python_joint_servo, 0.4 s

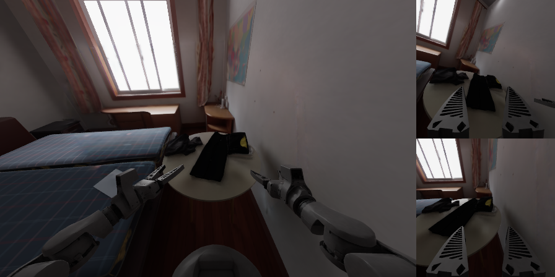R joints -94 0 4 -166 2 -58 2, 438 -241 217, 90 0 -44, 0 -100 0, 119. L joints 99 15 -28 -144 -47 27 -25, 439 205 261, 87 -46 -14, -39 -84 37, 119. Base. Camera 49 26 668, 84 1 -54, 0 -100 -2
right.servo_j([-1.647, -0.001, 0.067, -2.902, 0.037, -1.011, 0.036])
right.gripper.move(0.119)
left.servo_j([1.732, 0.255, -0.488, -2.515, -0.820, 0.471, -0.431])
left.gripper.move(0.119)
base.move(0.000, 0.000, 0.000)

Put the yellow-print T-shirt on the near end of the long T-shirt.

base.move(0.020, 0.000, 0.000)
